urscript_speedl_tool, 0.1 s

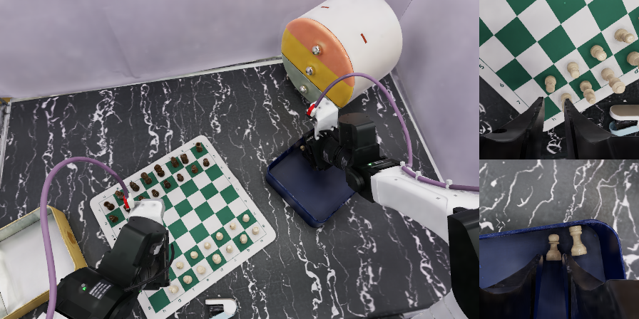R 178 718 338, -41 65 64, 84 0 54, 22. L -162 668 57, 4 91 41, 100 -5 1, 21. Camera 754, 0 92 40, 100 0 0

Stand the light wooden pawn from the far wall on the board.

speedl(in_tool([-0.034, -0.005, 0.012, 0.00, -0.05, 0.00]), a=5) # right
rq_move(196) # right
speedl(in_tool([0.000, 0.000, 0.000, 0.00, 0.00, 0.00]), a=5) # left
rq_move(192) # left
